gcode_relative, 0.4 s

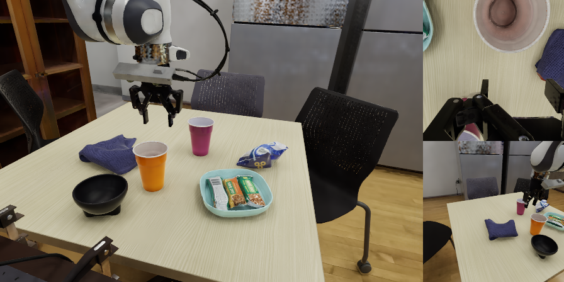R 592 7 164, 7 3 -100, -17 99 2, 68. Camera -3 -340 435, 86 27 -43, 32 -95 4

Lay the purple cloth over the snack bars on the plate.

G91 G1 X7.3 Y45.6 Z-9.5 A-0.1 B0.9 C-4.7 S78.4
